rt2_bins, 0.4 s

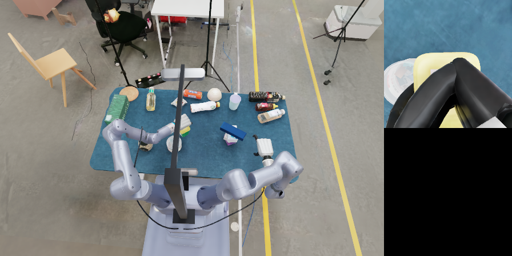R 318 -411 168, 40 42 -81, 88 8 47, 93, tips -24 76 135, -35 156 140, -32 79 89, -45 82 71, -59 81 57. L 458 30 141, 15 10 -98, 54 -84 0, 76, tips -2 82 133, 13 146 146, 18 81 91, 33 83 75, 50 82 65. Camera -190 -37 1274, 50 0 -87, 0 -100 0

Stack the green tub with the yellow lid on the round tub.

0 128 128 128 128 128 128 2 128 128 128 128 128 128 128 128 128 128 128 128 128 128 128 102 150 146 128 129 128 175 128 128 128 128 128 128 128 128 128 128 128 128 128 128 128
